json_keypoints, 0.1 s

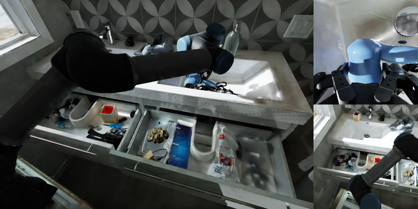R 740 -463 -37, 17 22 -96, -18 -95 -25, 64. Camera 18 -502 480, 66 25 -71, 29 -95 -6
{"arm": {"points": [719.2, -489.2, 78.5, 747.5, -423.3, -26.4, 732.4, -503.2, -47.1]}}

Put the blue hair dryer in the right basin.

{"arm": {"points": [723.5, -488.7, 58.1, 747.7, -442.1, -52.0, 740.3, -484.2, -62.6]}}
